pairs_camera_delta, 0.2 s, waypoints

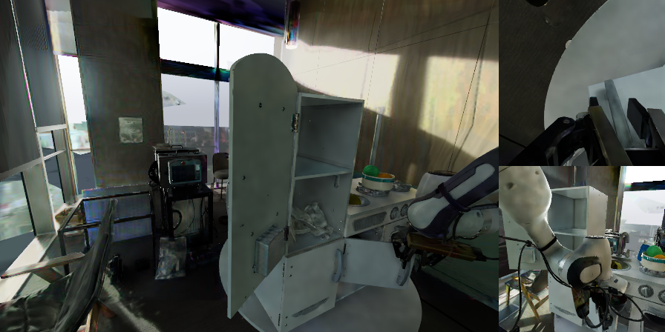R 540 337 673, 3 93 38, -91 -13 40, 35. Camera 759, 3 -97 -23

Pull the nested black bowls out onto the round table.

position x=-3 y=-1 z=-6 rotation rx=-0.2 ry=-0.1 rz=-0.2 grip=-1
